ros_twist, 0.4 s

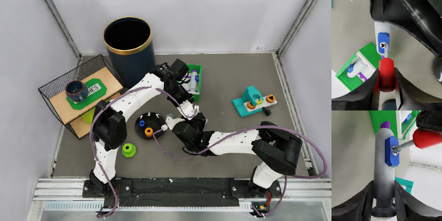R 287 -81 101, 90 0 -43, 41 -23 88, 32. L 333 -21 153, -6 -50 -86, -55 74 -39, 22. Camera -157 31 965, 48 3 -87, 1 -100 -3

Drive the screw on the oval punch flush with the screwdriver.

right_twist: {linear: {x: -0.001, y: 0.000, z: 0.001}, angular: {x: 0.00, y: 0.00, z: 0.00}}
right_gripper: {position: 0.000}
left_twist: {linear: {x: -0.001, y: -0.001, z: 0.002}, angular: {x: 0.00, y: 0.00, z: 0.00}}
left_gripper: {position: 0.000}
